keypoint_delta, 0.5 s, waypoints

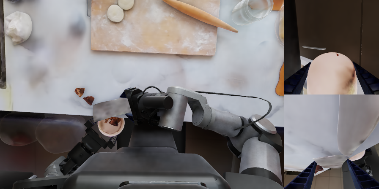R -95 829 -162, -54 83 -10, 28 6 -96, 72. L -169 937 -260, 66 31 69, -72 -1 69, 98. Camera 849, -3 99 -14, 100 3 0

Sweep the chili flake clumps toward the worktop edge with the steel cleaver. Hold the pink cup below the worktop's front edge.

R491458519513503463489499541 L500500500530499472470499529
